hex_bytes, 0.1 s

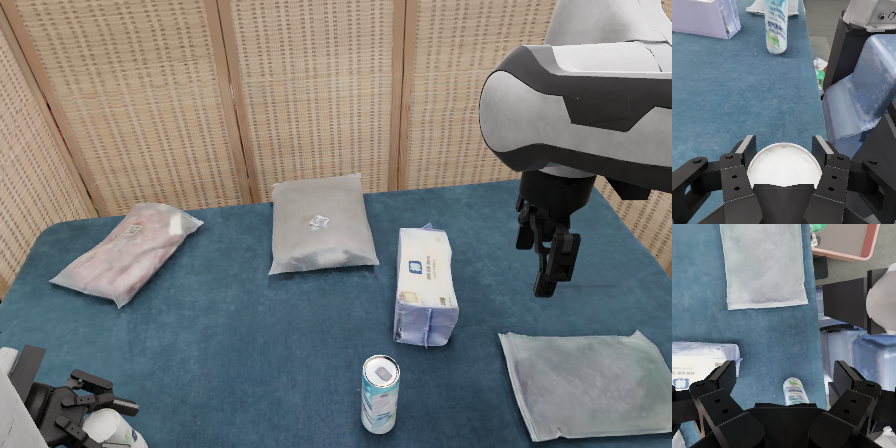R 238 461 430, 0 99 -10, -5 -10 -99, 85. L -322 664 324, 82 57 8, 11 -2 -99, 51. Camera 771, -2 66 75, 100 3 0

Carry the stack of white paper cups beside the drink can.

7AE7B384E6A67E096A0038EF7A88BF7F784E80666C
